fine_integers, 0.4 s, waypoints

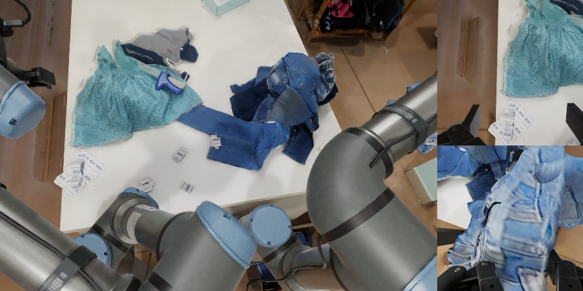R 150 -689 403, 32 12 -94, 35 -94 -1, 49. L 376 306 411, 46 1 -89, 1 -100 0, 88. Camera -116 3 977, 43 -17 -89, -19 -98 10
15020,-68934,40261,-29839,-5298,-5193,4850,37614,30563,41148,-30436,-150,-7507,8759

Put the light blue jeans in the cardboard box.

1607,-72477,39828,-30585,-2289,-5301,940,37614,30563,41149,-30436,-150,-7508,8760
